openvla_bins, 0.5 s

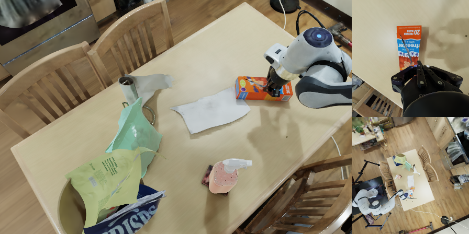R 356 -108 989, -5 31 95, -6 95 -31, 0. Camera 918, 0 -45 -89

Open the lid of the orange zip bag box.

128 132 136 128 128 128 0
